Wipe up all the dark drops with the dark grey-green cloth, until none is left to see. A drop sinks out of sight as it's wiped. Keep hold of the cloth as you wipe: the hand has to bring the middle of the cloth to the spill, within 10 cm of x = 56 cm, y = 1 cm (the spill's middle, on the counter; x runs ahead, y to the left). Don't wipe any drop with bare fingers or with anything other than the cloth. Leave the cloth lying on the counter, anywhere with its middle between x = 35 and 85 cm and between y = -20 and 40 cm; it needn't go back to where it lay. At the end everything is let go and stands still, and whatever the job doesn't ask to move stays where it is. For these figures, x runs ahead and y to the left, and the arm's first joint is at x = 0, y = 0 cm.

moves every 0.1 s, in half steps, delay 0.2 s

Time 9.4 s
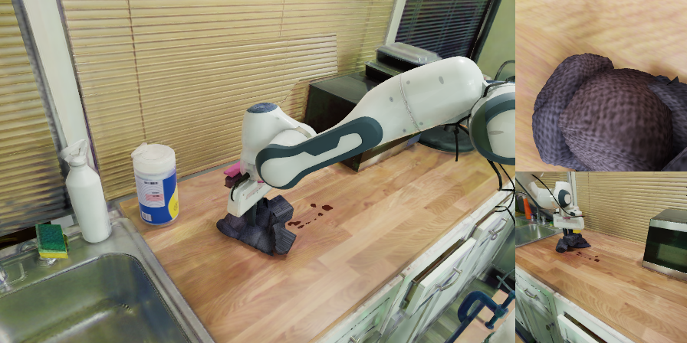C533 R510657429501600500557499582014e604545375

R580500531501494502490
R577500536499494502490
R576500540499494502490
R570498540499494502490
R570498546501494504490
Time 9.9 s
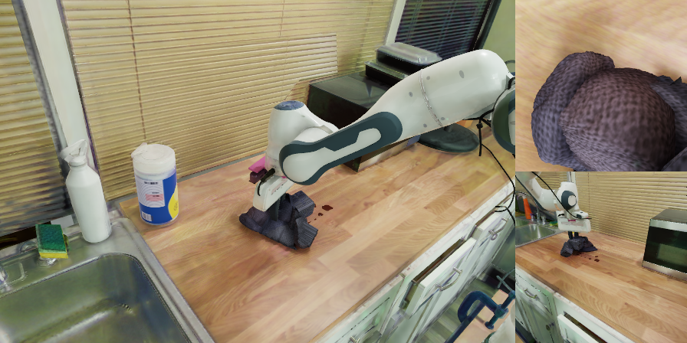C533 R525657436501600500557499582014e611541373

R569498550501494504490
R562498546501494504490
R565498550501494502490
R565498552501492502490
R560498549499492502490
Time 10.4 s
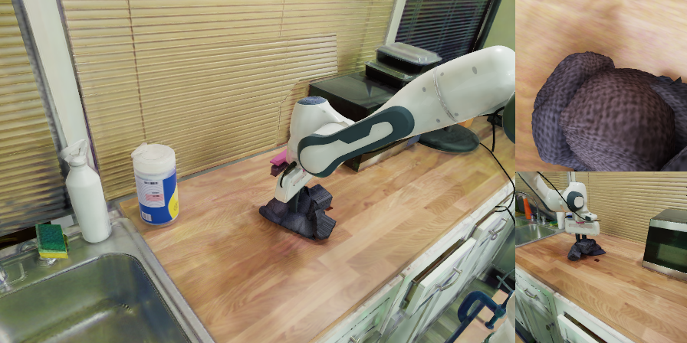C533 R539657446501600500557499582014e616540373

R561498553499494504490
R562498555499494504490
R559498551501494504490
R560498553501494504490
R561498553501492504490
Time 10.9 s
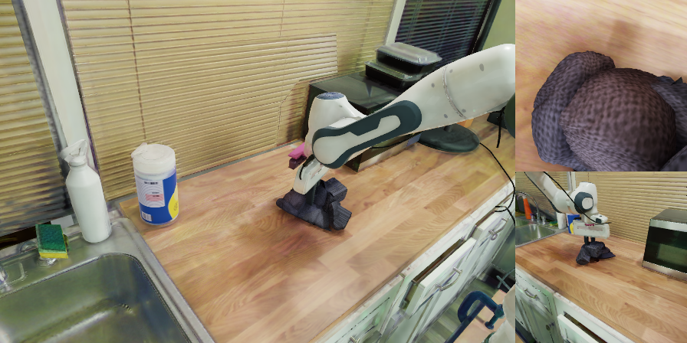C533 R552657456501600500557500582014e619539374

R556498550501492502490
R561498543501494502490
R563498538501494502490
R550498506501494504490
R536498475501494504490
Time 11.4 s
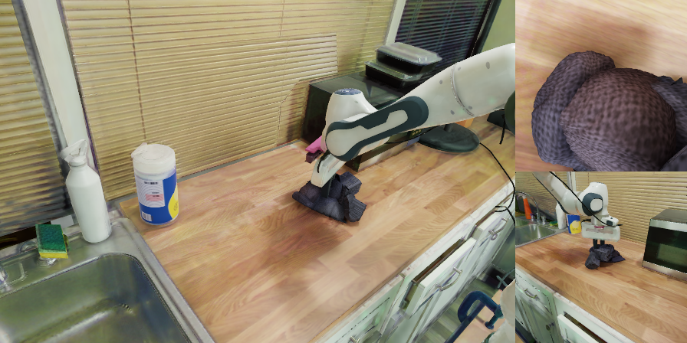C533 R565657465501600500557499582013e622539375

R495496447501492504490
R461496432501492502490
R449494440501492502490
R432496441
R427496442
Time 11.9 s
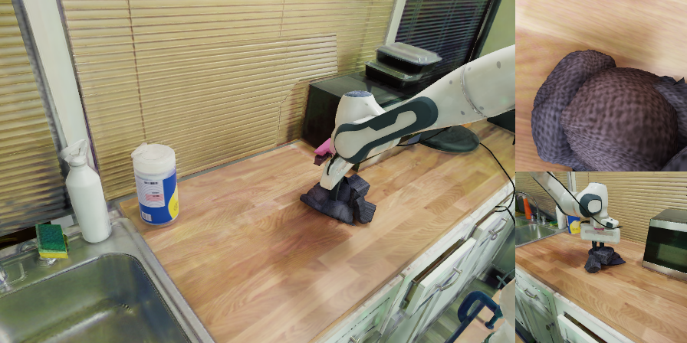C533 R566657458501600499556500583013e623537372

R428498448
R426496447
R423496445
R429496450
R426496449
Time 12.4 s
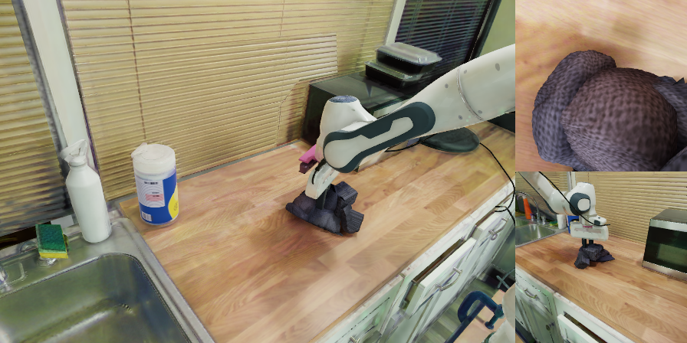C533 R554657447501600499555500583013e621536369

R424496447
R430496452
R425496451
R421498450
R425498458
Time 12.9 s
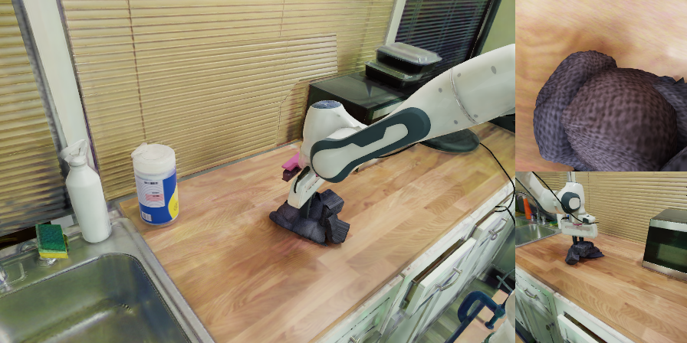C533 R542657436500600499556501583013e618536367

R419498457
R415498458
R416500464
R412502463
R412504463
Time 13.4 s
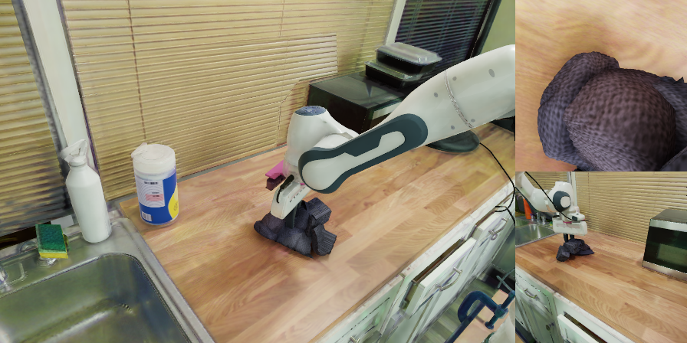C533 R530656425500600500556501583013e616537365

R417504466
R433504478
R443504483
R449502488
R451502489
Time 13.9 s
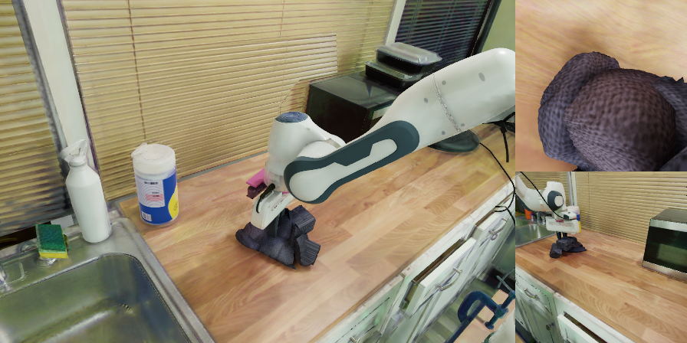C533 R519657417499600500556501583013e612538365

R453500489
R457500490
R462500492
R465500494
R465500496
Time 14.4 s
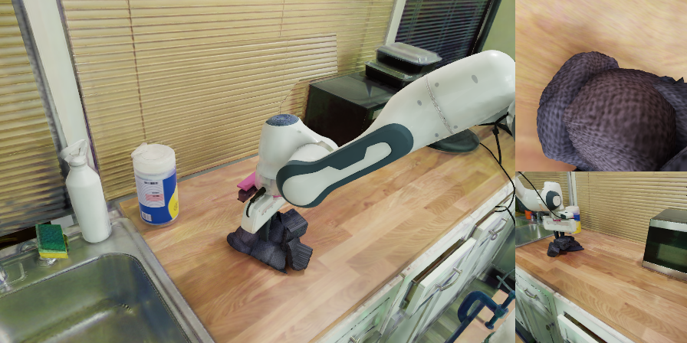C533 R514657414498600500556501583013e610539366

R465500494
R468500497
R473500500
R478500502
R481500506
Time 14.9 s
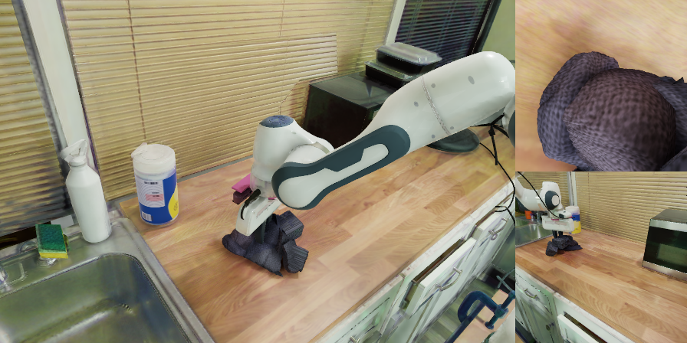C533 R512657412498600500556501583013e609540366

R481500506
R481500506
R485502505
R493502504
hold
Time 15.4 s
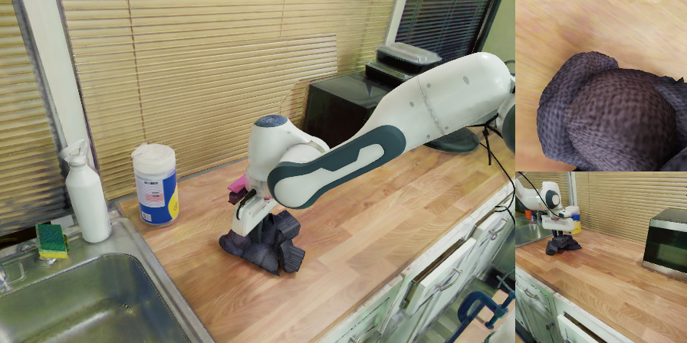C533 R509657412500600500555500584013e607541368

hold
R504498499
R504498499
R503498497
R504498499
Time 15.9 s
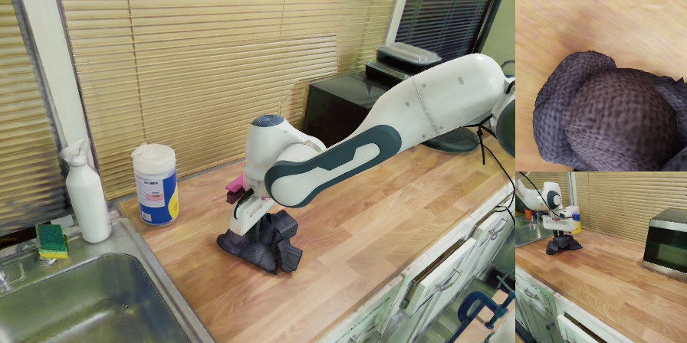C533 R508657413500600500555500584013e606542369

R504498499
R504498499
R504498499
R504498499
R504498499500500500540
R504498499500500500540
R504498499500500500540
R504498499500500500540
R504498499500500500535
R504500499500500500519
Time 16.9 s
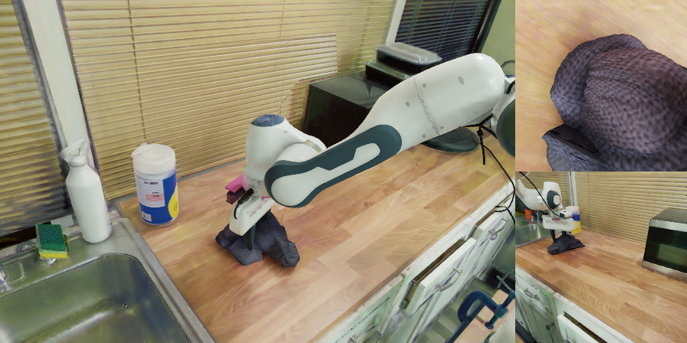C533 R509657413500600500555500584072e607541369

R504502499500500500505
R503502497
hold
hold
R500476500
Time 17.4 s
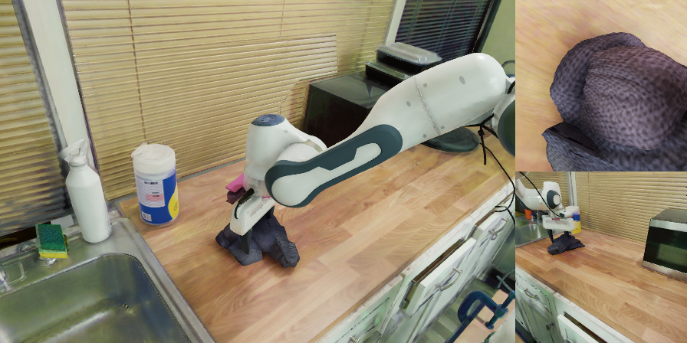C533 R509657412500600500555500584090e607541368

R498452501
R498418501
R498394499
R494376495
R494370495
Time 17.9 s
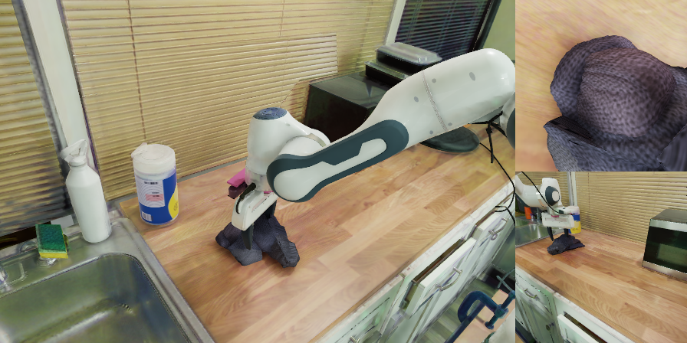C533 R510649413501600501556498583090e610539365

R506374486
R517380480
R531388470
R542390465
R529424473
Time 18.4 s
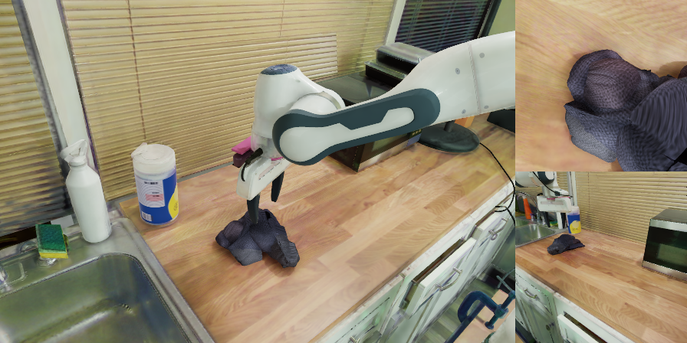C533 R514626410501600502556498583090e616534357

R516456483
R505488490
R499506496
R496510499
R492506500
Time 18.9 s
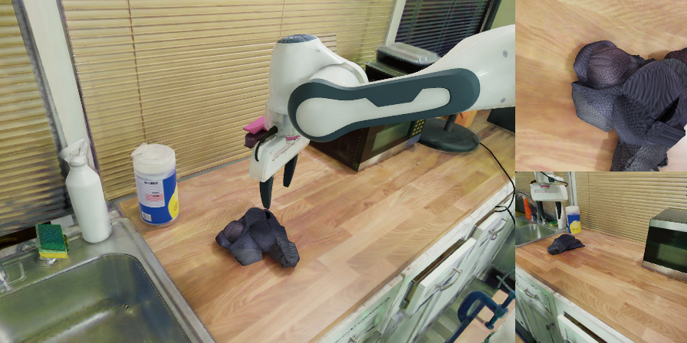C533 R518616407501600502556498583090e622532350

R490502501
R490502501
R490502501
R490500501
R490500503
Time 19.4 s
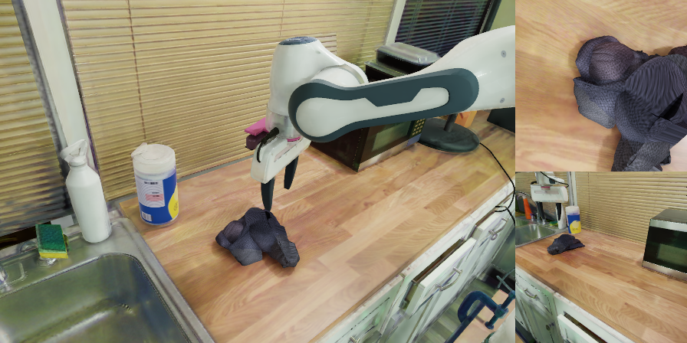C533 R518616407500600500555500584090e622532350

R491498505
R493496504
R495496504
R497498503
hold
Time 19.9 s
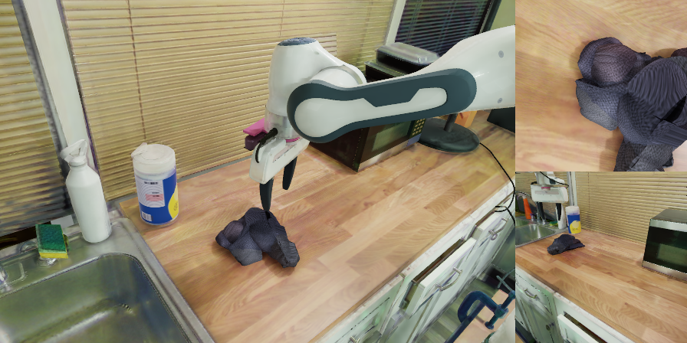C533 R518616407500600500555500584090e621532351

hold
hold
hold
hold
hold
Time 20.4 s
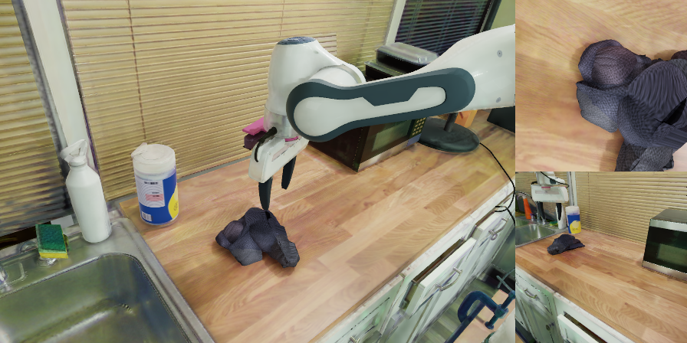C533 R517616407500600500555500584090e621532351

hold
hold
hold
hold
hold
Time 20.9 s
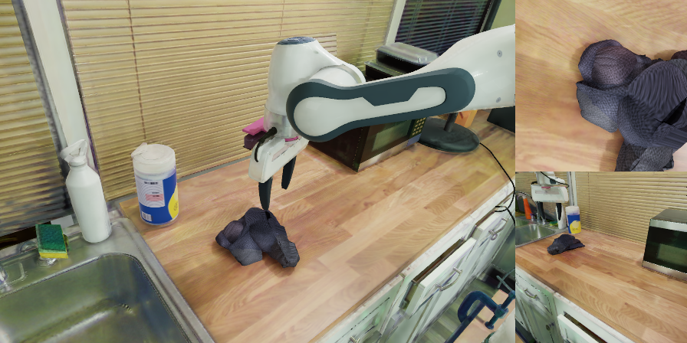C533 R517616407500600500555500584090e621532351

hold
hold
hold
hold
hold
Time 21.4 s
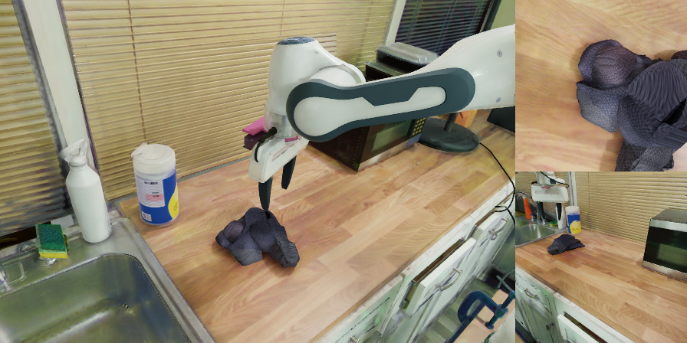C533 R517616407500600500555500584090e621532351

done
